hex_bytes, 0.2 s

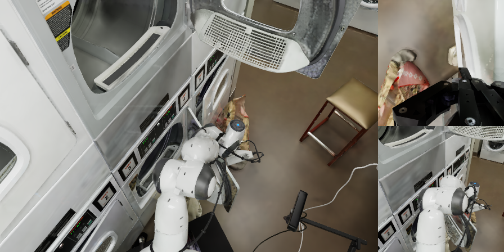R 210 1389 677, -1 100 4, -95 0 -31, 0. Camera 2260, 0 84 54, 100 0 0

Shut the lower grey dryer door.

810850804800800800FF7
